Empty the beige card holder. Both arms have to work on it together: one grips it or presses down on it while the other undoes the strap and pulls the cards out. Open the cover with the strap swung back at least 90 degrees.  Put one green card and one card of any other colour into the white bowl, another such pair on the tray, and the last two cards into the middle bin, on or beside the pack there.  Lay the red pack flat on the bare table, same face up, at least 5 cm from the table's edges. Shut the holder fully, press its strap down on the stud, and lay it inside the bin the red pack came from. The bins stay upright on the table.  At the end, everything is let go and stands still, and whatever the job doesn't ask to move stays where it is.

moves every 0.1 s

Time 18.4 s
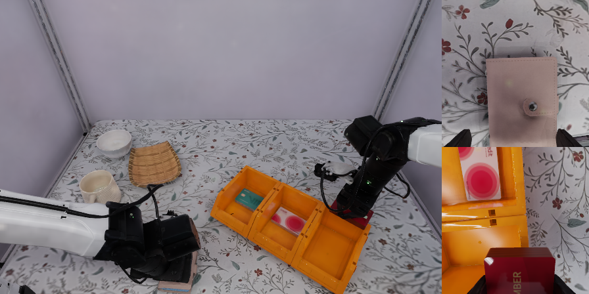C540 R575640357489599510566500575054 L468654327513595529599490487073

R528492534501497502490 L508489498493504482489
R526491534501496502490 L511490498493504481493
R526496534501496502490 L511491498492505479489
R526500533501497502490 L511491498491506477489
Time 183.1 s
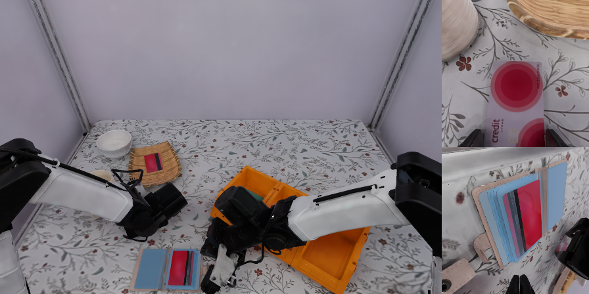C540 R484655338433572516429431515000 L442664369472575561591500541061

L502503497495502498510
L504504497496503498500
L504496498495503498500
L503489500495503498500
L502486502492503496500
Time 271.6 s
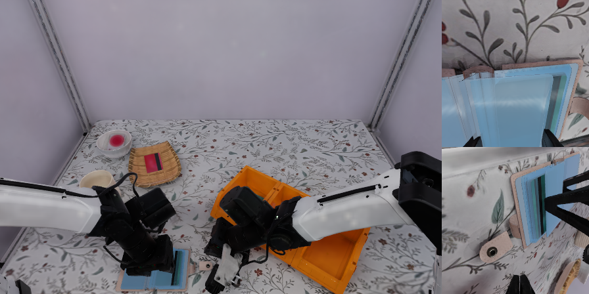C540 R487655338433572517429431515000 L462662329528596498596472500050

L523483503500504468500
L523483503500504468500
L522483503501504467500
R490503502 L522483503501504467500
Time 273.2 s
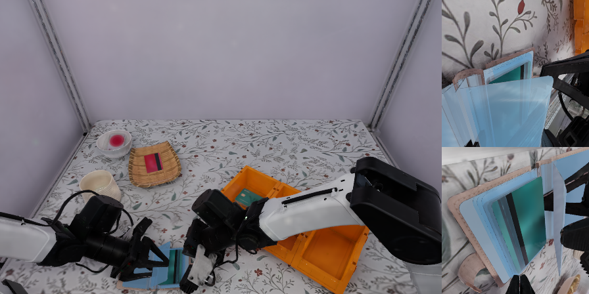C540 R472660340433572516429431514000 L462659329579562497562421503049

R485498501 L513487500503505492500
R486498501 L512488500503505492500
R489498501 L512488500503505492500
R492497501 L512487500503505492500
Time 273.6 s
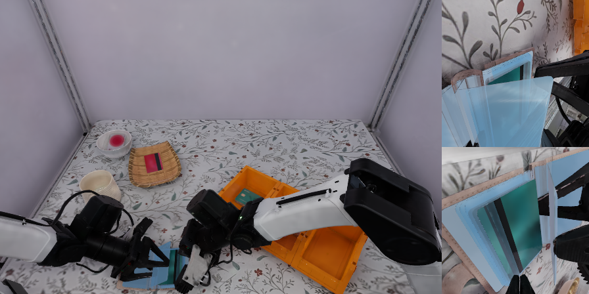C540 R470660340433573516429431514000 L462659329579561497561421503049

R493497501 L512487500503504493500
R493496500 L512487500503504493500
R493496501 L512487500503504493500
R493496501 L512488500503504493500
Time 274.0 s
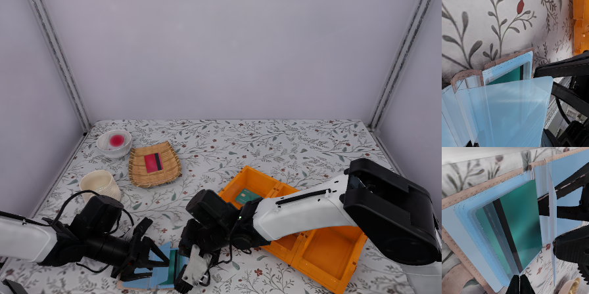C540 R469660341433573517429431515000 L462659329579561497561421503049

R494497501 L512488500503504493500
R497499500 L512487500503504493500
L512487500503504493500
L512487500503504493500
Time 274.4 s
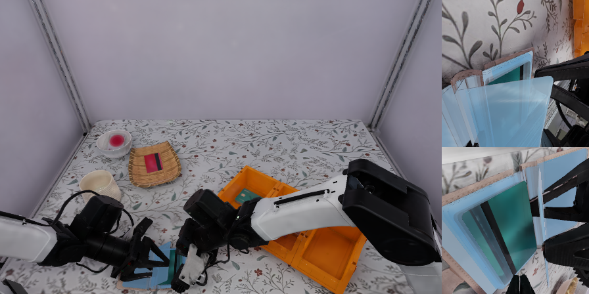C540 R468659341433572517429431515000 L462659329579561497561421503049

L512488500503504493500
L512488500503504493500
L512487500503504493500
R500499503 L512487500503504493500
R499500505 L512487500503504493500
R499500507 L511487500503504493500
R500500508 L511487500503504493500
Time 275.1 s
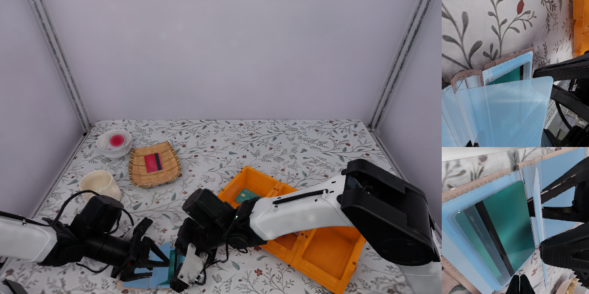C540 R468659341433572517430431515000 L462659329579561497561421503049

R501500506 L512488500503504493500
R502500506 L512487500503504493500
R502500505 L512487500503504493500
R503500505 L512488500503504493500
R503500505 L512487500503504493500
R503500505 L512487500503504493500
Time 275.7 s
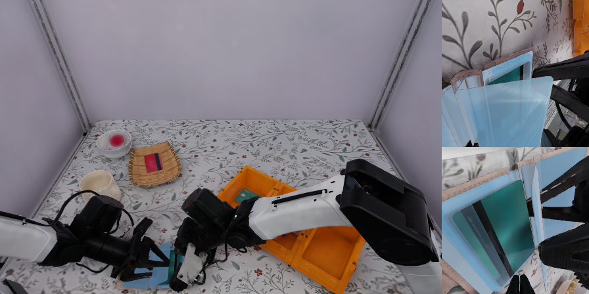C540 R467659341433572517429431515000 L462659329579561497561421503049

R502500505 L512488500503504493500
R502500504 L512488500503504493500
L512487500503504493500
L512487500503504493500
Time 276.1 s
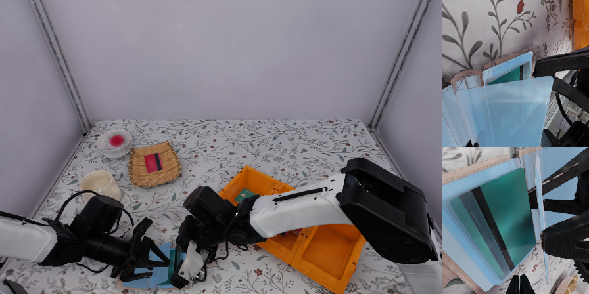C540 R468659343433572518429431515000 L462659329579561497561421503049

R499500498 L512487500503504493500
R500500498 L512488500503504493500
L511488500503504493500
L511487500503504493500
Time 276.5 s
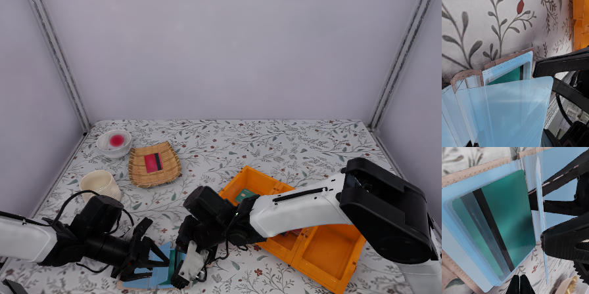C540 R468659343433572517429431515000 L462659329579561497561421503049

L512487500503504493500
R495500499 L512488500503504493500
R491500499 L512488500503504493500
R488500498 L512488500503504493500
R491500498 L512488500503504493500
R492501497 L512487500503504493500
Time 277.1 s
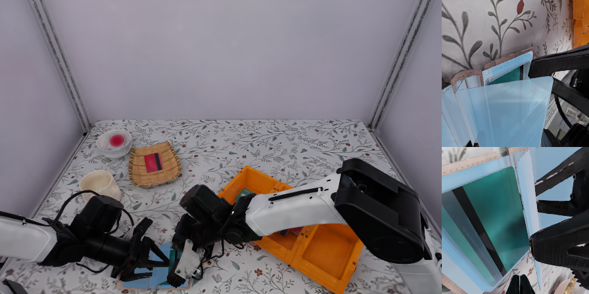C540 R466659344433572517430431515000 L462659329579561497561421503049

R492501496 L512488500503504493500
R489500496 L512488500503504493500
R488500495 L512487500503504493500
R491500495 L511488500503504493500
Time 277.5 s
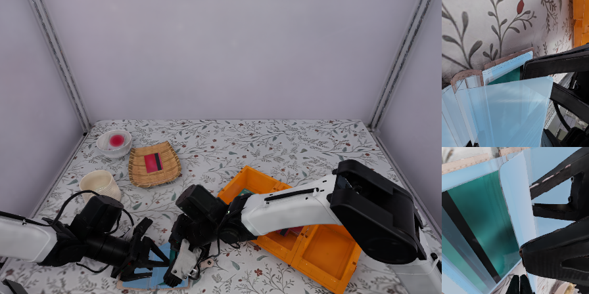C540 R464660344433572517429431515000 L462659329579561497561421503049

R494500496 L512488500503504493500
R495498496 L512487500503504493500
R495497496 L512488500503504493500
R495497497 L512487500503504493500
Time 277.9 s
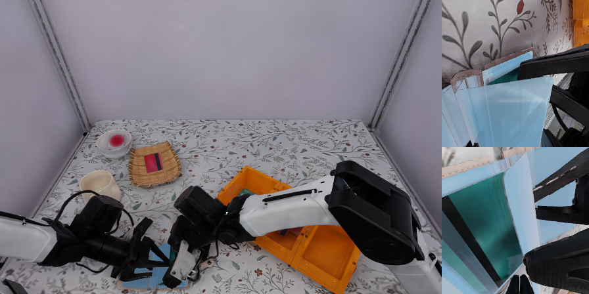C540 R464660343434573517428432515000 L462659329579561497561421503049

R495497497 L512488500503504493500
R495496498 L512487500503504493500
R495495499 L511488500503504493500
R495495499 L511488500503504493500
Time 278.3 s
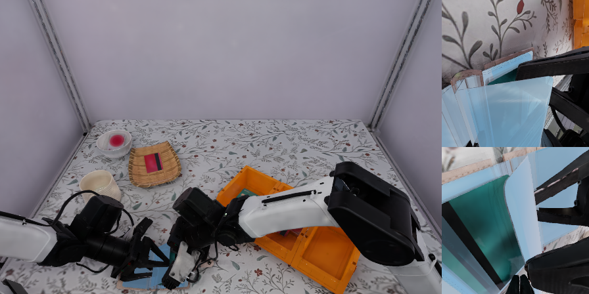C540 R464661343435574518428432516000 L462659329579561497561421503049

R496495500 L512488500503504493500
R496495499 L512484500503504493500
R496495499 L512481500503504493500
R496496499 L510477500503504493508
R496496500 L509473501504505492508
R499498501 L505470501504505492506
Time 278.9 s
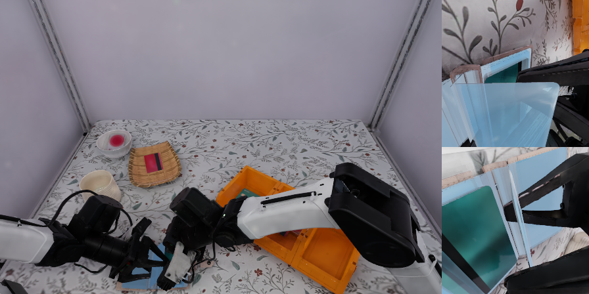C540 R460658342431570517431429514000 L461658328578562496562422504056

R506505503 L502469503504505492500
R509509504499501496500 L499466505505505491500
R509509503499501496500 L499464506506506490500
R509508502499500496500 L496465506506506489495
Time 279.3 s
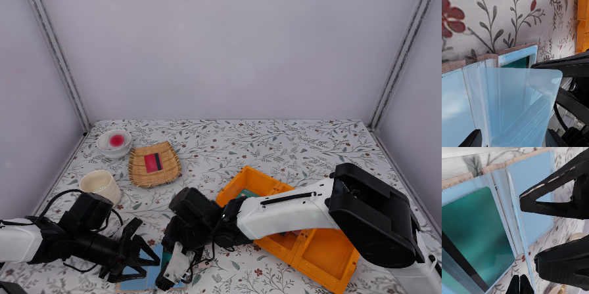C540 R460657341431570517431429513000 L456657328577564497564424508056

R509508502499500496500 L495466505507507489495
R508508502499500496500 L497466506508508488495
R507507502499500497500 L502465506510510487495
R505505501 L506464508511510486495
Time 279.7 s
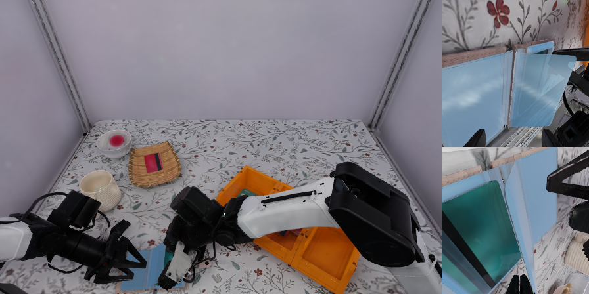C540 R461658342432572517430430515000 L449657327575566495566426512048

R503504499 L509464510512510485495
R502503498 L510464512513509484495
R501503498 L510464514513508484495
L510464515514508484500
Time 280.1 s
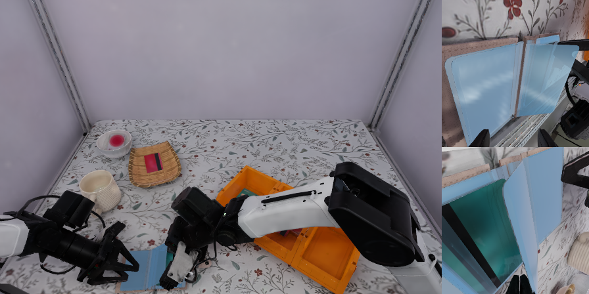C540 R462659342433572516429431515000 L445657325575566493566426513042

L511464516514507485500
L514464516514507485500
L517465516514507485500
L518466518514507485500
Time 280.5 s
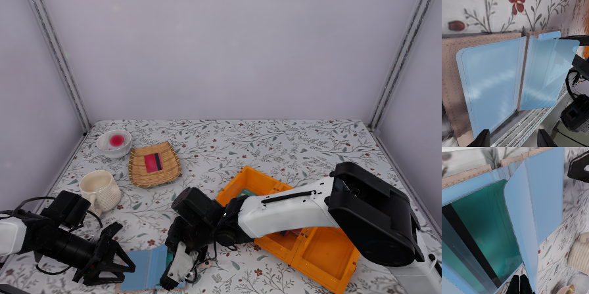C540 R462659342433573516429431515000 L444656325575566491566426512041

L518466519514506485500
L518466520514506485500
L518467520514505485500
L517470518513505486500
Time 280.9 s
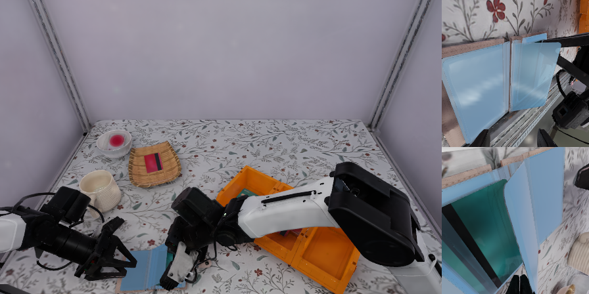C540 R462659342433573516429431515000 L446652327577563493563423507041

L514477512510504488500
L510484508507503491500
L507490505504502494500
L504494503503501496500
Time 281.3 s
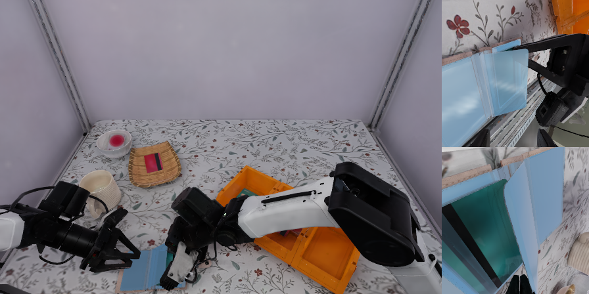C540 R462659342433573516429431515000 L448648329582557494557418500041

L502497502
hold
L499502499
L499503499
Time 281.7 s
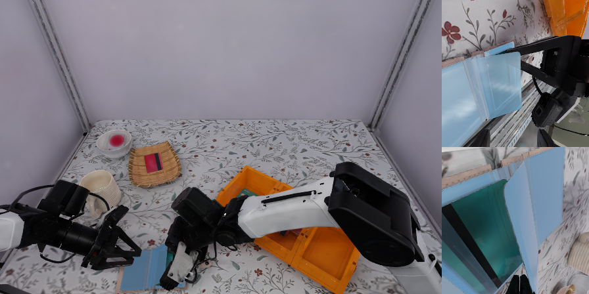C540 R462659342433572516429431515000 L449647330583555495555416498041

L498503498
L498503498
L498503498
L498503498
L499503498
L499503498
L499503498
L499503498
L499503498
L499503498
L488505496498498504495
L478507495498497506495
R493497497 L468509494498496508495
R487495494 L465509492499497509495
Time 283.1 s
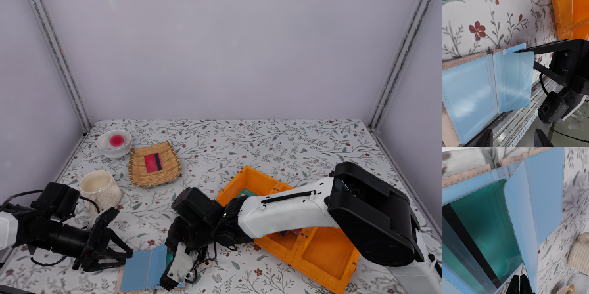C540 R462660342433573516429431515000 L443649330581558499558419504035

R481490493 L465509489499498509495
R476483492 L466507489500499509495
R475480493500502501500 L477503491501502507495
R476482494500503501500 L487500493502504505495
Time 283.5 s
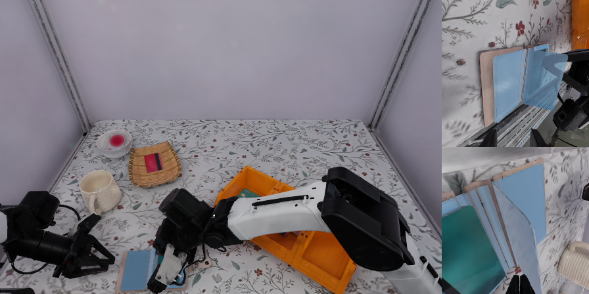C540 R455657339431571515430429512000 L433651328577563502563423509028

R478490497500503501500 L496498496502505503495
R478496498500503501500 L498497499502504502495
R478501499500503502500 L498497502502502502495
R478502500500503503500 L498496503502502502495
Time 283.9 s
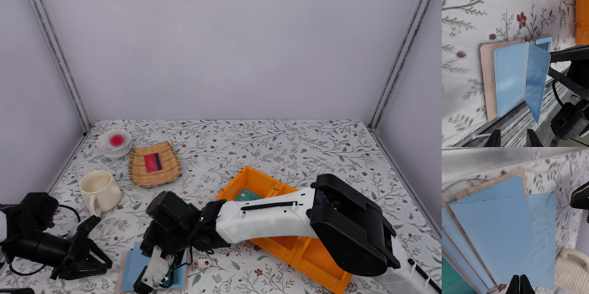C540 R448658338430569515432428512000 L433651327577564500564424506021

R484499500500503503500 L499497503502501501495
R485497501501503505500 L499498502501501501495
R484495502502503506500 L500500500500500500495
R482493503502503508500 L500500500499500500495
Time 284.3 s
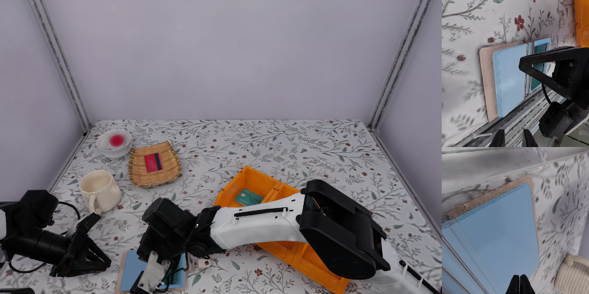C540 R445661338429569515432427513000 L433651327576565500565424504014

R484493503502503507500
R488495502501503505500
R490498502501503504500
R491501501501503503500
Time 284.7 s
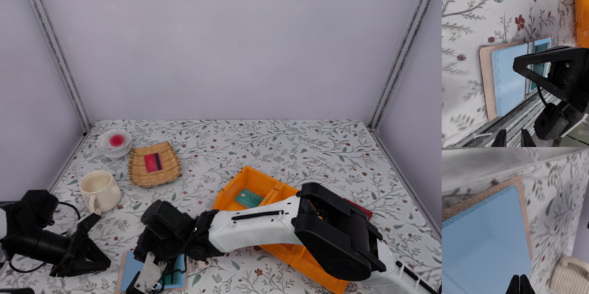C540 R443661338426565516436424512000 L433651327576565500565424505012

R492504501500503503500
R494505501500503502500
R496505501
R498505500
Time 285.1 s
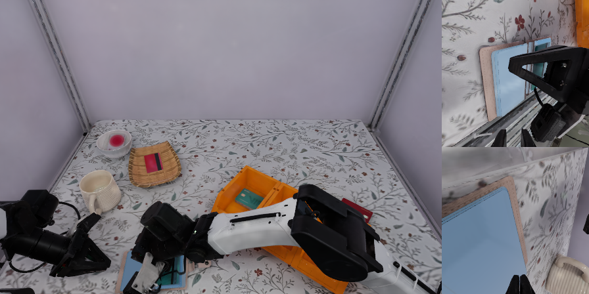C540 R441661339423562517439422511000 L433651327576565500565424505012

R500505500
R500505500499502498500
R500505500499502498500
R500505499499502498500
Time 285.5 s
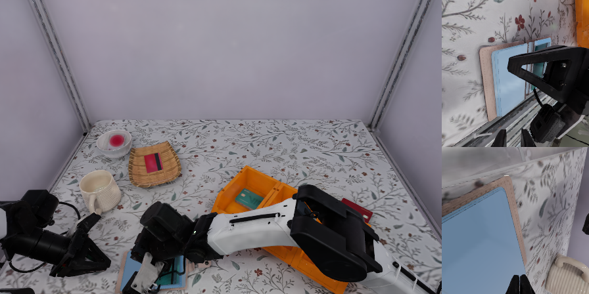C540 R440661339423562518439421512000 L433651327576565500565424505012

R501505499
R503505499
R503505499
R503505499
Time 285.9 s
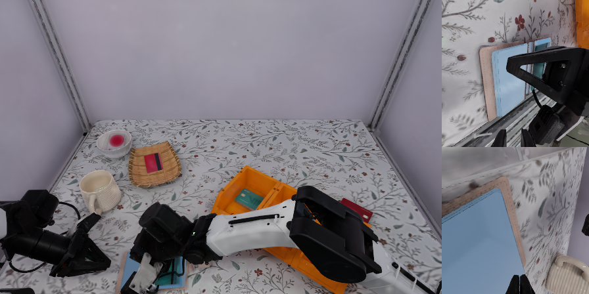C540 R440661339424562519440421513000 L433651327576565500565424505012

R503504499
R503504499
R503504499
R503504499
R503504499
R503504499
R503504499
R502504499
R502504499
R502504499
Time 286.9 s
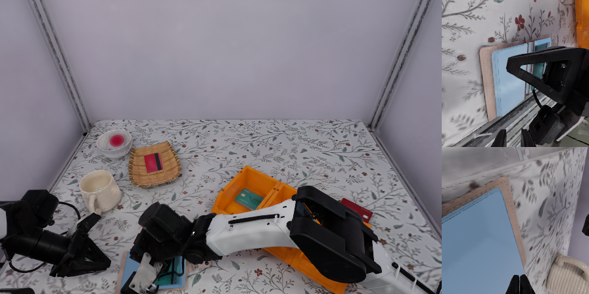C540 R440661339424562519439422513000 L433651327576565500565424505012

R502504499
R502504499
R502503500
R502503500
R501503500
R502498500
R502494500
R503488500
R505482500500500498500
R507474500500500497500
R509467499500500496500
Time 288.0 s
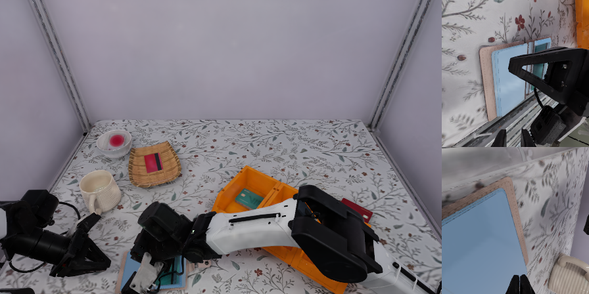C540 R442661338426565518436424514000 L433651327576565500565424505012

R506467500
R502468502
R497468503502500504500
R495468504502500505500
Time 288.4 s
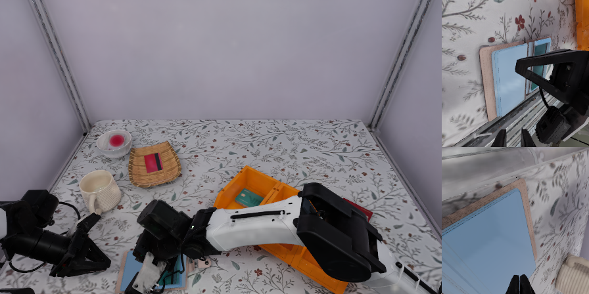C540 R444661337430570517432429515000 L433651327576565500565424505012

R495468504503500506500
R494468504503500506500
R493468504503500507500
R491469505503500508500
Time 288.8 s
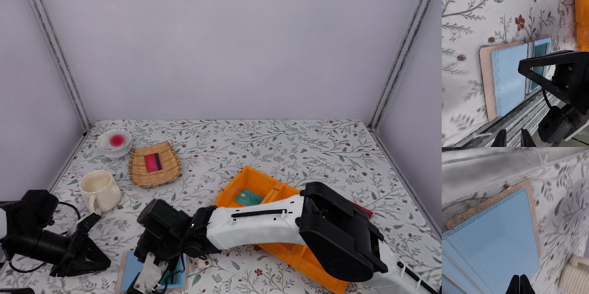C540 R446661337433572516430431516000 L433651327576565500565424505012

R489470505503500509500
R488472504503500509500
R489478503503500508500
R491485503502499506500
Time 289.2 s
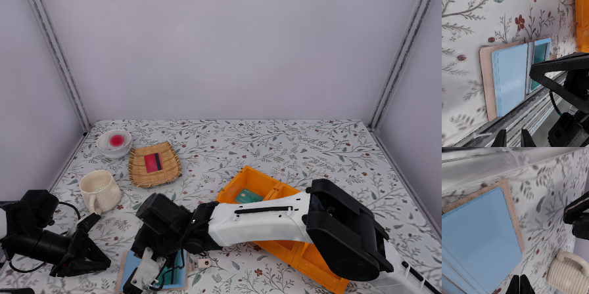C540 R444655337429569517433427515000 L433651327576565500565424505012

R493492503502500504500
R496496502
R496498500
R498499501
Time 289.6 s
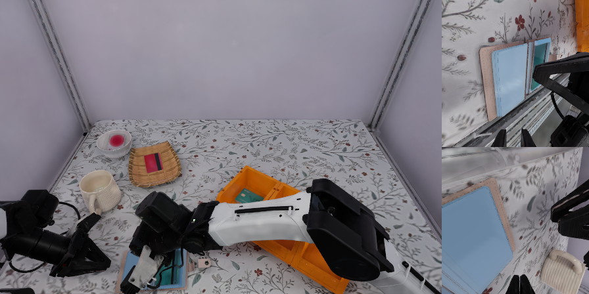C540 R443653338427566518435425514000 L433651327576565500565424505012

hold
R500503500
R501504500
R501505500
R501505500
R501504500
R501504499
R501504500
R501505500
R502505500
R516503500499500498500
R531502501499500496500
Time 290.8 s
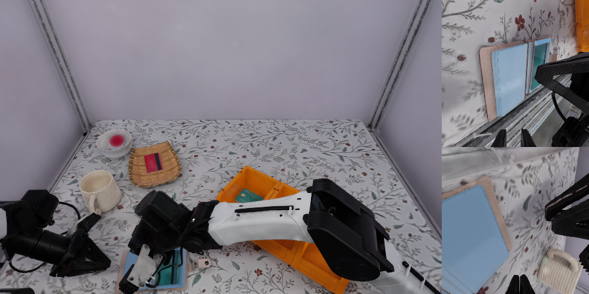C540 R444654338428567518435425514000 L433651327576565500565424505012

R545500501498499495500
R535491504
R534482508500500500500 L513503500500500502500
R535483507 L525506501
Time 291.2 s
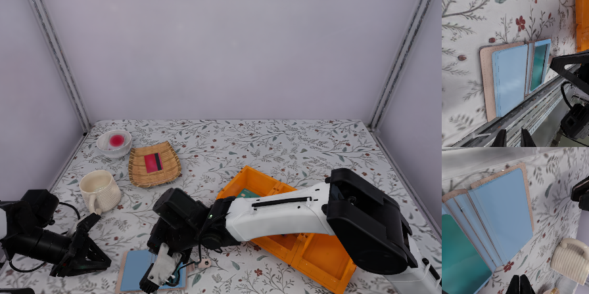C540 R455653339431570519431429515000 L434650327576565499565424505012

R542492501499499498500 L533509501501500504500
R535494500 L525512501499497504500
R527497501 L518513506498493505500
R523503500499498500500 L515513510499492506500
